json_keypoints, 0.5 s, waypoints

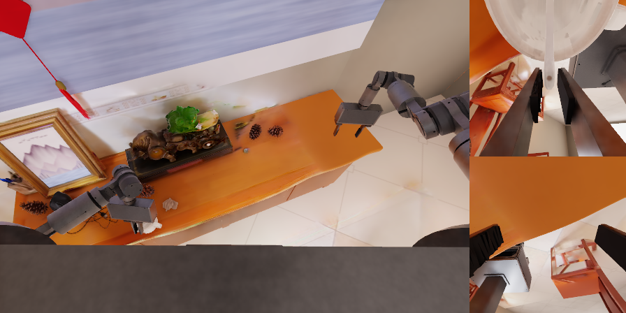R 705 -534 168, -13 1 -99, -7 -100 0, 96. L 264 390 97, -43 5 -90, -10 -99 0, 15. Base. Camera 64 0 1036, 51 0 -86, 1 -100 0
{"right": {"points": [720.1, -535.3, 286.9, 708.7, -475.9, 168.1, 700.8, -591.6, 167.7]}, "left": {"points": [316.2, 384.4, 204.4, 262.2, 372.4, 96.5, 265.8, 407.6, 96.5]}, "base": [0.0, 0.0, 0.000]}

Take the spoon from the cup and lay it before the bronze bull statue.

{"right": {"points": [720.3, -535.3, 287.0, 708.7, -475.9, 168.2, 700.7, -591.6, 167.8]}, "left": {"points": [314.9, 383.9, 202.6, 261.7, 379.9, 94.7, 263.8, 399.8, 94.7]}}
